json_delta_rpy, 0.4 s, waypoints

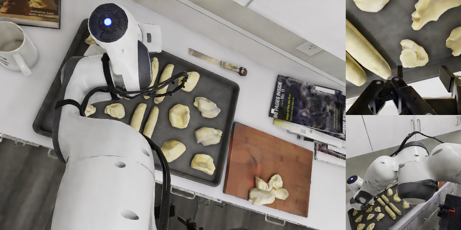R 798 74 53, 32 -31 -90, 70 71 1, 57. Camera 449 200 724, 19 -32 -93, -7 -95 32

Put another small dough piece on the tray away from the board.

{"arm": {"position": {"x": -140.8, "y": -113.5, "z": 41.3}, "rotation": {"roll": 5.3, "pitch": 9.0, "yaw": 16.4}, "grip": 0.64}}
